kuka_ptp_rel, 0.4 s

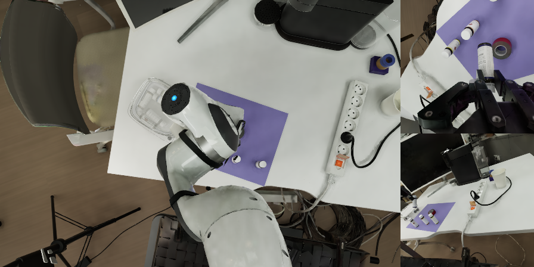R joints 32 8 -6 -134 -25 126 89, 438 125 179, -4 -42 -90, 71 62 -33, 22. Camera 328 192 1159, 10 3 -99, 17 -99 -1

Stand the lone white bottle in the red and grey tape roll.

PTP_REL {A1 0.56, A2 4.41, A3 -2.37, A4 -0.74, A5 -7.67, A6 6.93, A7 20.77}
GRIP(0.2)
